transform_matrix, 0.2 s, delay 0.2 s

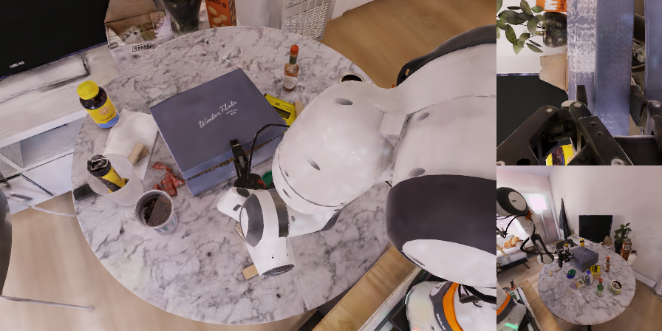R 582 81 147, 88 -41 -24, -24 6 -97, 42. Camera 240 320 884, 35 -28 -89, -65 -76 -1
matrix: -0.409 -0.239 0.880 0.582 -0.911 0.055 -0.409 0.081 0.049 -0.969 -0.241 0.147; gripper: 0.042

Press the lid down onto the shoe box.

matrix: -0.390 -0.384 0.837 0.579 -0.917 0.081 -0.391 0.081 0.082 -0.920 -0.384 0.117
